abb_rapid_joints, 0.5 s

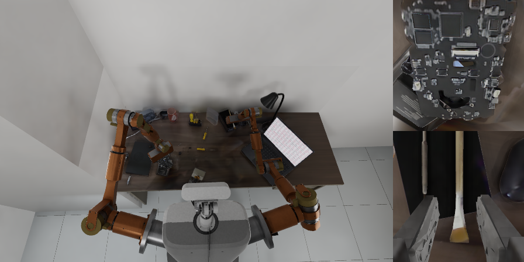R joints 160 -87 -79 -66 3 95 -3, 681 -262 125, 38 6 -92, 17 -98 1, 22. L joints -48 85 78 -110 -151 11 -78, 439 247 66, -1 0 -100, 53 -85 -1, 84. Camera -98 27 1446, 47 -1 -88, -4 -100 -1
T_ROB_R: MoveAbsJ [160.0,-86.8,-78.9,-66.2,2.7,95.1,-2.8], vmax, fine, tool0;
T_ROB_R: g_MoveTo 21.6;
T_ROB_L: MoveAbsJ [-48.1,85.3,77.7,-110.0,-151.5,10.6,-78.2], vmax, fine, tool0;
T_ROB_L: g_MoveTo 84.0;

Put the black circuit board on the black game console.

T_ROB_R: MoveAbsJ [159.6,-86.9,-78.9,-66.0,2.5,94.8,-2.5], vmax, fine, tool0;
T_ROB_R: g_MoveTo 22.1;
T_ROB_L: MoveAbsJ [-46.0,86.6,77.9,-108.5,-151.4,9.9,-76.3], vmax, fine, tool0;
T_ROB_L: g_MoveTo 83.2;
